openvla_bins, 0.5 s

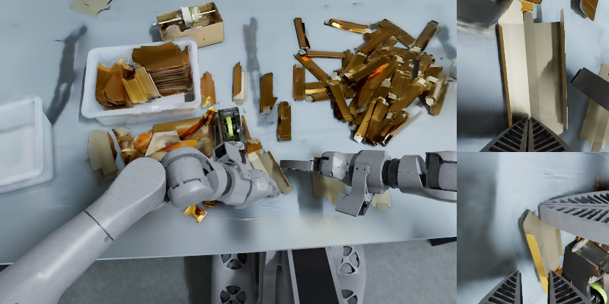R 155 34 764, -66 -4 75, -74 -15 -66, 27. L 117 102 762, 56 19 81, 76 -50 -41, 0. Camera 748, -1 -42 -91

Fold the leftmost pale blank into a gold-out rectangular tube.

129 128 127 128 127 127 58 123 124 126 129 125 123 0
